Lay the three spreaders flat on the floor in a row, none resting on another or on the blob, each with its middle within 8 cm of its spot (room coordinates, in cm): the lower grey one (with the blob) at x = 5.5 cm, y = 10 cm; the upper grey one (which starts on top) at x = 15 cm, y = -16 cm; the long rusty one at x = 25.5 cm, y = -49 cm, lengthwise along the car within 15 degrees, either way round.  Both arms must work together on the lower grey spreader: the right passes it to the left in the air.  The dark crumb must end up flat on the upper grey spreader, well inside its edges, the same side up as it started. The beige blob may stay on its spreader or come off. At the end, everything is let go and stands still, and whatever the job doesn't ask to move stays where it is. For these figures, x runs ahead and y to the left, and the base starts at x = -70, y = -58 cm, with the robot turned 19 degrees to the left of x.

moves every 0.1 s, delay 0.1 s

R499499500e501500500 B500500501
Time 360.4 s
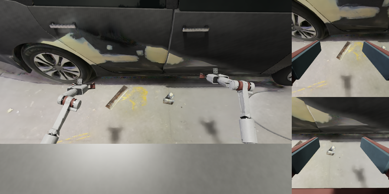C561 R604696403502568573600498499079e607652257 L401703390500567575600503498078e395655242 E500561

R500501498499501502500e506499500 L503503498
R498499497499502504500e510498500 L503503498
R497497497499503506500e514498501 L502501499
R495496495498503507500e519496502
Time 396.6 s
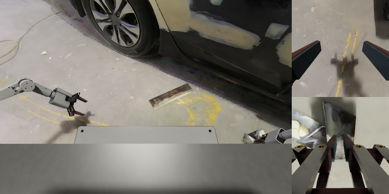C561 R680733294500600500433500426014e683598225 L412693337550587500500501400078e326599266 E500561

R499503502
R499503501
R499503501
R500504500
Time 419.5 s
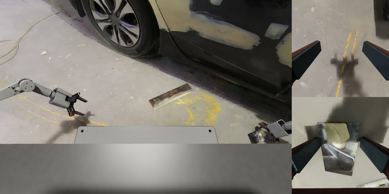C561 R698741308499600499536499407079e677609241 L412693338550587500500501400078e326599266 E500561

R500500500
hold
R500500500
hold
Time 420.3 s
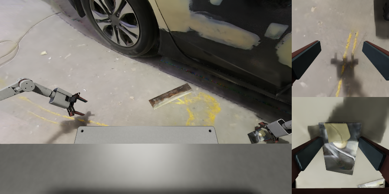C561 R697740309499600500537500407072e677609241 L412693337550587501500501400078e326599266 E500561

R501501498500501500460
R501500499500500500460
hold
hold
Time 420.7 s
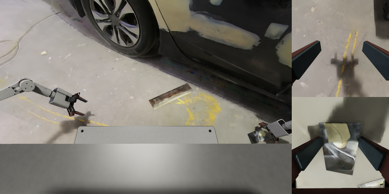C561 R697740308499600500536500407072e677608240 L412693337550587501500501400078e326600266 E500561

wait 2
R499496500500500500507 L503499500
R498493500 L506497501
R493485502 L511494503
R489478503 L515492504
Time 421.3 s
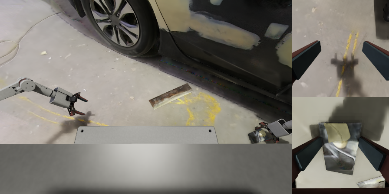C561 R695737308499600499536500407072e678606239 L414692338550587501500501400078e327600267 E500561

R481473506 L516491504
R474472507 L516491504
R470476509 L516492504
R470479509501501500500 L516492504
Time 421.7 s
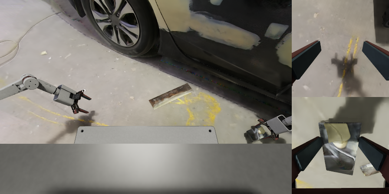C561 R685726311499600499536499407072e682601237 L421688340550587501500501400078e329602270 E500561

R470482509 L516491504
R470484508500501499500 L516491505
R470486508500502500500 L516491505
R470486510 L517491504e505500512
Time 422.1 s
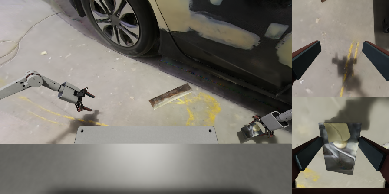C561 R672719314499600499533499406072e682600237 L427684341550587501500501400078e332604273 E500561

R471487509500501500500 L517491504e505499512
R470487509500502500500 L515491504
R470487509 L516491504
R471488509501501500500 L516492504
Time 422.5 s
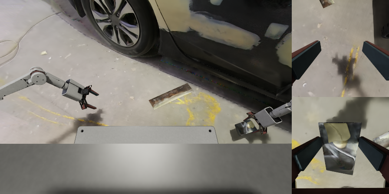C561 R662714316500600499531499405072e682601239 L433681343550587501500501400078e334604277 E500561

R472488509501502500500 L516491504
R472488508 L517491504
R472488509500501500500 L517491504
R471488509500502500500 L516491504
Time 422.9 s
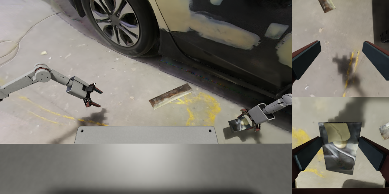C561 R649708320500600499528499404072e680604243 L440677344550587501500501400078e338606282 E500561

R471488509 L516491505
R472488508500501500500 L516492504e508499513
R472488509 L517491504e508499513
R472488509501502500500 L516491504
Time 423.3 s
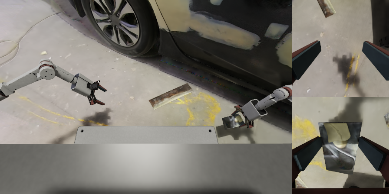C561 R639704322500600499526499403072e678607247 L446674346550587501500501400078e342607286 E500561

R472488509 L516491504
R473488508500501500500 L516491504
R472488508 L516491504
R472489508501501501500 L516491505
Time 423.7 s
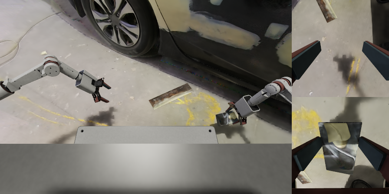C561 R626698326501600499523499403072e673611254 L454669348550586501500501400078e347608291 E500561

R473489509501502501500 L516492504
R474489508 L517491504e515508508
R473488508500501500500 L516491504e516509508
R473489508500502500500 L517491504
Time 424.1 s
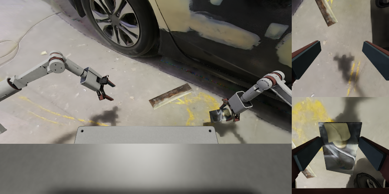C561 R615693329500600499520499402072e669614261 L460666349550587500500501400078e352610295 E500561

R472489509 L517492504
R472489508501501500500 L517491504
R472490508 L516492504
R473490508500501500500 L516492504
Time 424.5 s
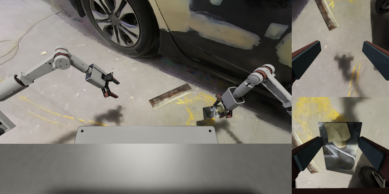C561 R604689332500600500518500402072e662618269 L467662351550586501500501400078e358611299 E500561

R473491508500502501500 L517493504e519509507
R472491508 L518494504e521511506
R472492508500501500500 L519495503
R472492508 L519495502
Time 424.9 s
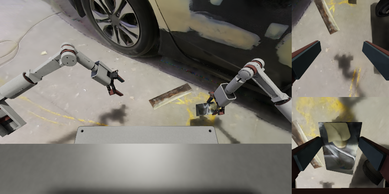C561 R593685335500600500515500401072e655621277 L474659352550586501500501400078e365613302 E500561

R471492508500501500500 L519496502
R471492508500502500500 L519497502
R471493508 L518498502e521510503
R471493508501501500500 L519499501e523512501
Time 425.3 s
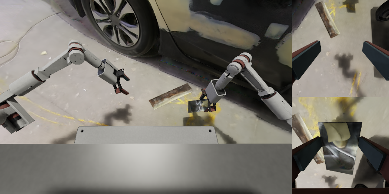C561 R582681338500600500513500401072e646623285 L481658353550587501500501400078e372614305 E500561

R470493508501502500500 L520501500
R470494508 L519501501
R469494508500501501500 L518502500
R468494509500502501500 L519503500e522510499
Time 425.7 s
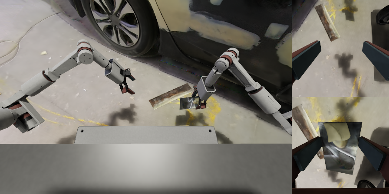C561 R569679341500600501511501401072e636624292 L489659354550586500500501400078e381618306 E500561

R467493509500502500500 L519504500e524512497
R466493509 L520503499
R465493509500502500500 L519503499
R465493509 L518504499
